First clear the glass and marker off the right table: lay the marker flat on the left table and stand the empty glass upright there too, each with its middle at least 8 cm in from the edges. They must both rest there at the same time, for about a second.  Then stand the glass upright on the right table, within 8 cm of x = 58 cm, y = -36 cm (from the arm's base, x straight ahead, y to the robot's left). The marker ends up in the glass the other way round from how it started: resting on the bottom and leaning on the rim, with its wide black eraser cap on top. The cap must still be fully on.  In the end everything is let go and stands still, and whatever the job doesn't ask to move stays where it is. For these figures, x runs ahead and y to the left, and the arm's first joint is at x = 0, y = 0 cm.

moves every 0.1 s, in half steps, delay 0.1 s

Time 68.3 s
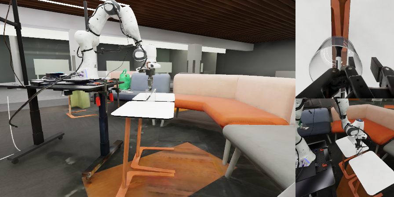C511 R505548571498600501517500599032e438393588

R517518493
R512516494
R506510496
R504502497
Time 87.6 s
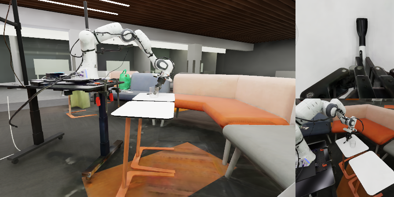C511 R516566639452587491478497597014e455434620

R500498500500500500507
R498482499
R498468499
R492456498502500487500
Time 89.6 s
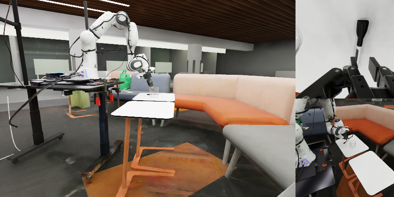C511 R512556638531595507477500597026e443402623

R494484499
R495486502
R495488502
R497494501
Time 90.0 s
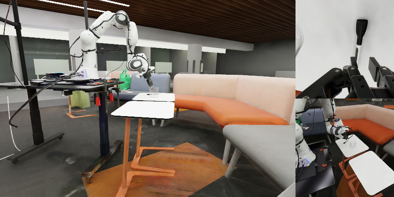C511 R511554638531595507478500598026e443400623

hold
hold
hold
hold
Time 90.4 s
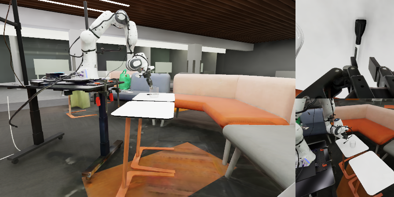C511 R511553638531595507479500598026e442400624

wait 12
R504518500
R506532501
R509546500
R511556501501502498500
R511552501
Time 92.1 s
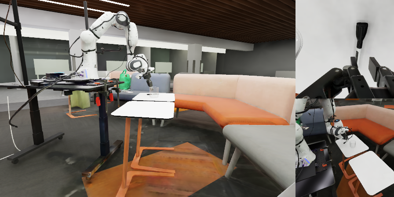C511 R511557638531595507479500598026e444403624

R510548503
R509536504
R509528504
R506520505
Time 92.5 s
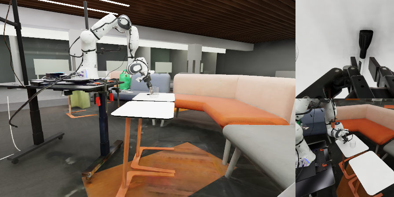C511 R511564638531595506480500598026e447409625

R505514504
R505508504
R503504504
R503502504
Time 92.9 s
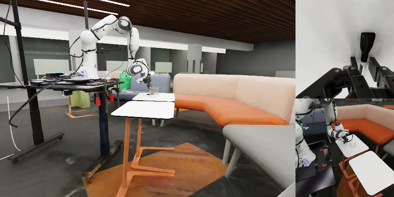C511 R512566638532595507480500598026e448411625

R503500504
R501500503
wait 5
R501500503500500500474
R501498503500500500474
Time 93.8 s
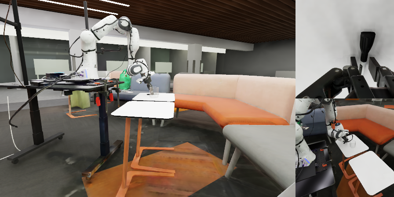C511 R512566638532595507480500598024e448411625

R499500502500500500477
R500500500500500500486
R500500500500500500490
R500500500500500500490
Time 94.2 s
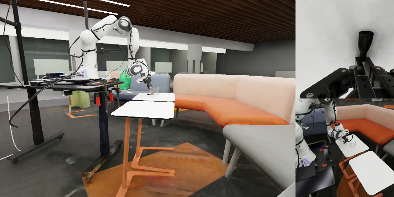C511 R512566638532594507480500598011e448411625

R500482500500500500490
R500466500
R498428499500500504490
R496392498499502511490
R487358496497504525490
R479336492496508536490
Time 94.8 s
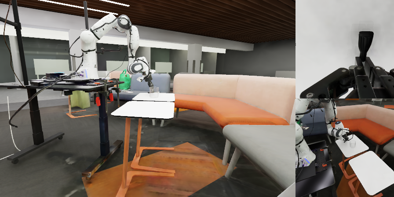C511 R514560639532595507480500598011e445406624

R472334480494510553490
R466342466493512565490
R465368443492516576490
R472392429493516583490
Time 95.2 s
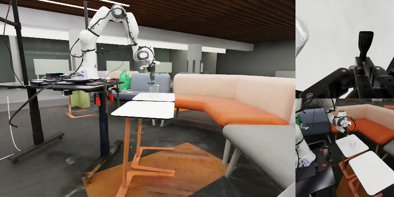C511 R513539638506600503487498599011e436390616

R480428408495516584490
R487456394496514582490
R494484384497512570490
R500506376499510557490
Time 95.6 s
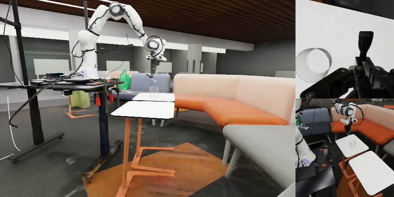C511 R508525625466594500497499600011e436389609

R502516385498508541490
R501512396499504530490
R501502420499502520490
R501494438498500513490
